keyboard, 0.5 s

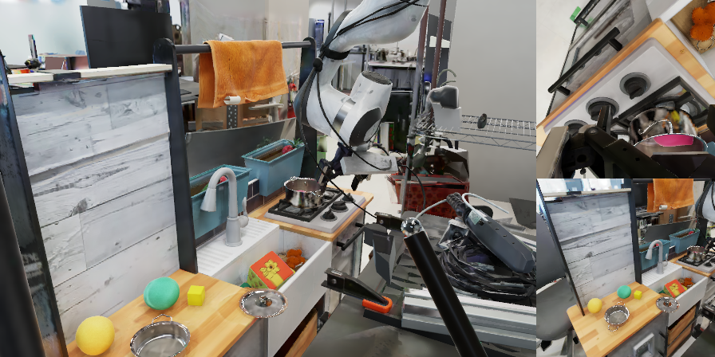R 188 402 1077, -14 91 39, -97 -3 -26, 88. Camera 638, 0 32 95, 100 0 0

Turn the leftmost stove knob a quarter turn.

> f11 w9 i2 e2
